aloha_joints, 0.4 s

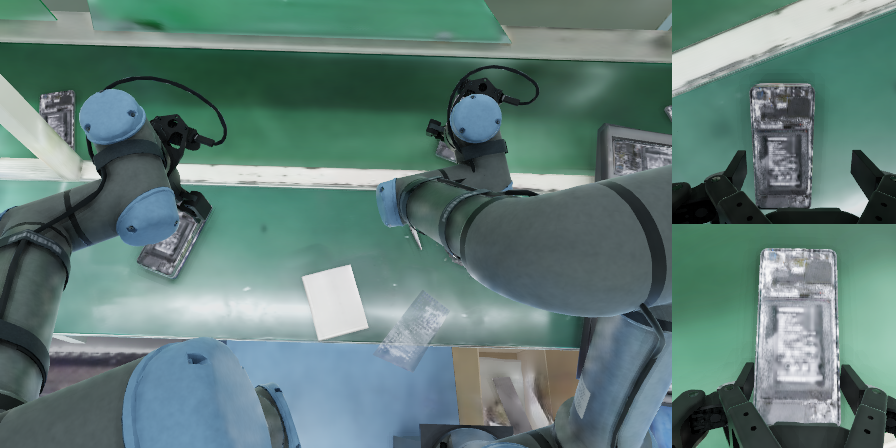R joints -74 -121 -116 -12 76 32, 646 -261 -1, 40 -15 -91, -34 -94 0, 75. L joints -66 -90 -127 -52 90 42, 431 286 93, 0 0 -100, -33 -94 0, 88. Camera 79 0 958, 36 0 -93, 3 -100 1
[-1.157, -1.575, -2.218, -0.914, 1.571, 0.741, 1.00, -1.293, -2.114, -2.024, -0.212, 1.324, 0.563, 0.85]

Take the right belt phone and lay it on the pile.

[-1.157, -1.575, -2.218, -0.914, 1.571, 0.741, 1.00, -1.249, -2.001, -1.991, -0.371, 1.311, 0.605, 0.39]
